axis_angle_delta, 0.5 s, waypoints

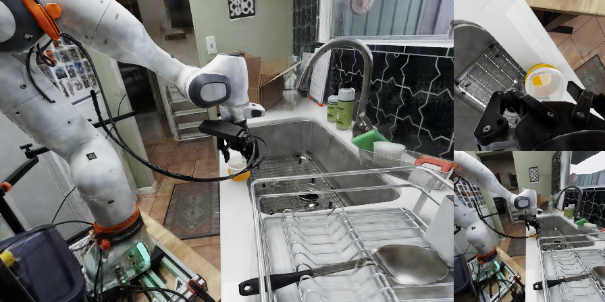R 353 -170 292, -1 4 -100, -5 100 4, 88. Camera -129 -634 676, 62 65 -44, 67 -73 -13

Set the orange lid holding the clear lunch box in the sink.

position: 0.0 0.2 -2.4; rotation: -0.97 -0.23 0.02 2.3; gripper: 8.8
